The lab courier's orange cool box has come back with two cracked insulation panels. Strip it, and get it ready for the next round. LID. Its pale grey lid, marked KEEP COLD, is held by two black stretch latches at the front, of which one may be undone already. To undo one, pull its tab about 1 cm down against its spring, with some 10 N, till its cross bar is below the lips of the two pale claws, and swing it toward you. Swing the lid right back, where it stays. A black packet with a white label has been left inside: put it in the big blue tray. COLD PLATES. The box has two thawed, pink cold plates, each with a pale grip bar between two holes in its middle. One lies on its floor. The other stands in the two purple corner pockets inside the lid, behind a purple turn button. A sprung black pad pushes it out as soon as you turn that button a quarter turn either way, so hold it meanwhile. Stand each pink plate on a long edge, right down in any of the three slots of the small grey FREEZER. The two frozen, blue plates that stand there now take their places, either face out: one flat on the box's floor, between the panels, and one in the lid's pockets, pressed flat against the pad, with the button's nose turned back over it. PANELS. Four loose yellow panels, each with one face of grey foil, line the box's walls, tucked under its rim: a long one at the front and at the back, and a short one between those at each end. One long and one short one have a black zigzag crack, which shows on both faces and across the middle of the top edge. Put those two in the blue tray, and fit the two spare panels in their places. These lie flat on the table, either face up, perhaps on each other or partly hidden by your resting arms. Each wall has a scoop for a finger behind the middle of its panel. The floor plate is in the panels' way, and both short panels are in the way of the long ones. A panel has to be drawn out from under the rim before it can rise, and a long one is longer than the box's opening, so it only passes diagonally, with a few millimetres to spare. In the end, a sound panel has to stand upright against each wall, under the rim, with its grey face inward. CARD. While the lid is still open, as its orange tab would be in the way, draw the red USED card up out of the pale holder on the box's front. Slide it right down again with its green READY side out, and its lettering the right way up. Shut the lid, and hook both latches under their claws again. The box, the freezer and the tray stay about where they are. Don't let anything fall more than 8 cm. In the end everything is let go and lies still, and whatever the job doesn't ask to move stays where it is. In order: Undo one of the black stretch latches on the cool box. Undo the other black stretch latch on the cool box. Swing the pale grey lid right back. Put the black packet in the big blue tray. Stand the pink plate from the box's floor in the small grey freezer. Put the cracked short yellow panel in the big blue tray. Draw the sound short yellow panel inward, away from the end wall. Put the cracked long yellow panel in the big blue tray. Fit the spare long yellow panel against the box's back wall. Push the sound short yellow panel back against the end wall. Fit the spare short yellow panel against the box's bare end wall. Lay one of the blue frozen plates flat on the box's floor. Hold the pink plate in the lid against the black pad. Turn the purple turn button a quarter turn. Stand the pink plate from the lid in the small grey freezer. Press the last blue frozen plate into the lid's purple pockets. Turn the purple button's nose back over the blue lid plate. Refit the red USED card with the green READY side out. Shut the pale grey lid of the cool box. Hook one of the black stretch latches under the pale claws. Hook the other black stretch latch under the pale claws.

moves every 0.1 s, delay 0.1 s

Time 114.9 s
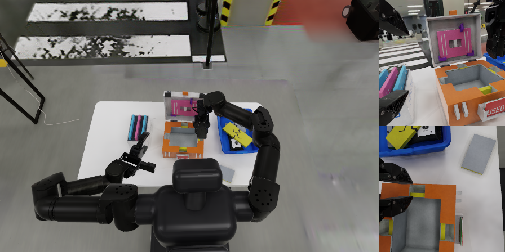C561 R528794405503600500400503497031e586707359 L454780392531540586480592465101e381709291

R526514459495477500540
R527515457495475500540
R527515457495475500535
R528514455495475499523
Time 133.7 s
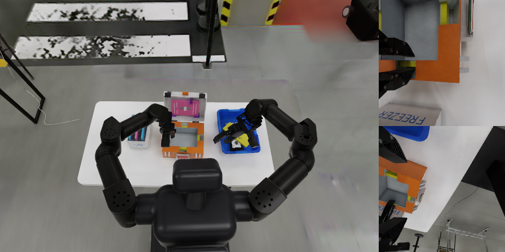C561 R546780381434572476435430469101e618700341 L479811408499599513400498504025e427715350

L506472501
L509461499
L502457503
L493459505
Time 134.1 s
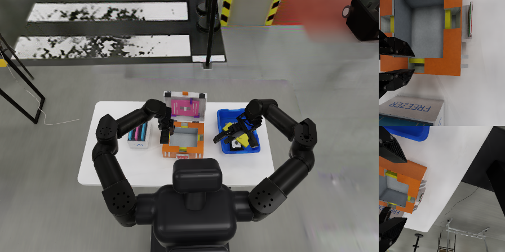C561 R546780381434572476435430469101e618700341 L477801408498599513400498504025e424711350

L470470511502500498500
L452480516503500498500
L441485518502498498500e479495488
L442484518502498498500e484496490
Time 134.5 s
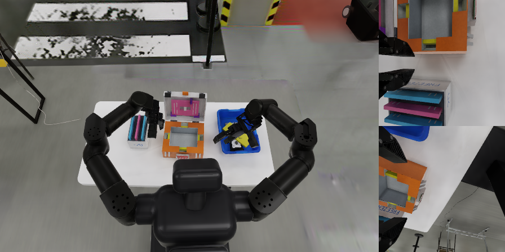C561 R546780381434572476435430469101e618700341 L460790413498599515400498504025e416705347

L455495515502499497500
L465505512502499498500
L485514506
L500519502
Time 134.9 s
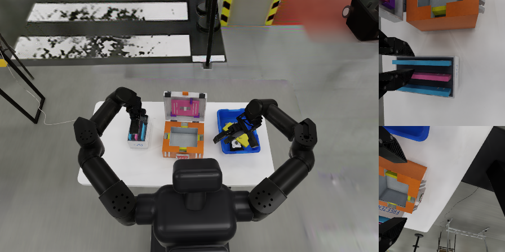C561 R546780381434572476435430469101e618700341 L438792419498598518400498501025e412705344

L509512500
L509503500
L509498501
L510498501
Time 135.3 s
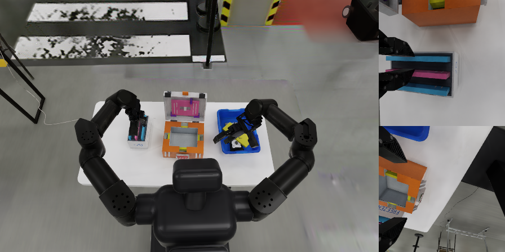C561 R546780381434572476435430469101e618700341 L438795419498598517400498501025e413706344

L510498501
L510498501
L508498501
L505499501
L502500500
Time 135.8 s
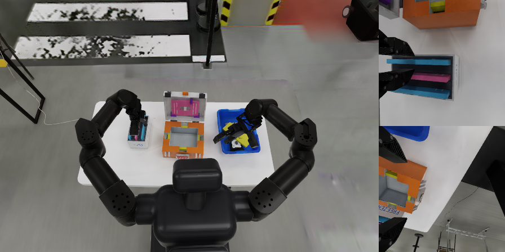C561 R546780381434572476435430469101e618700341 L440795419500598517400499502025e413706345

hold
hold
hold
L500505501
L501511501
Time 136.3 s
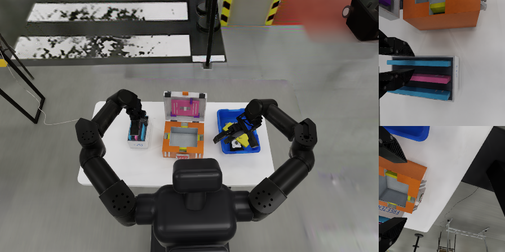C561 R546780381434572476435430469101e618700341 L440795419500598518400500502025e413707345

L501518500500501500500
L501522500
L500519499
L500515499
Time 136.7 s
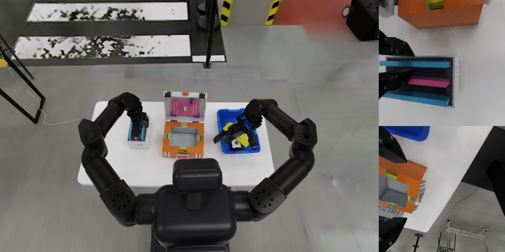C561 R546780381434572476435430469101e618700341 L441801420501598518400500503025e414709345

L499512499
L499510499
L500506499499500500475
L500503499499500500475
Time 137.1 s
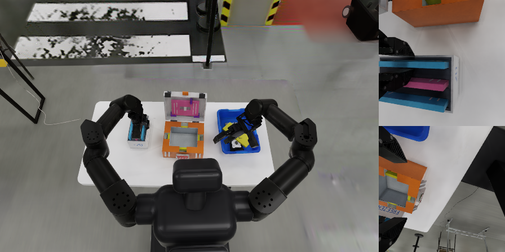C561 R546780381434572476435430469101e618700341 L441805420501598518400500503021e415711346

L501504497499501500484
L501504496499501500489
L501504496499500500489
L501504496499500500489
